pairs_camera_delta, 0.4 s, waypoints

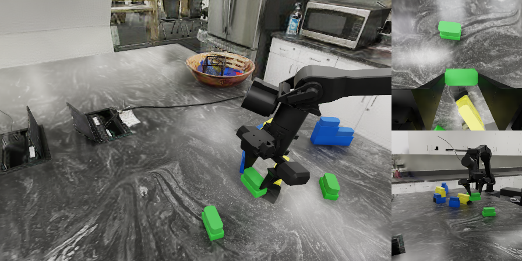R 143 110 554, -32 85 42, -43 -53 73, 54. Camera 494, 4 -82 -58

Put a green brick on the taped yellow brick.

position x=+8 y=-13 z=-11 rotation rx=+0.2 ry=+7.7 rz=+5.0 grip=-41
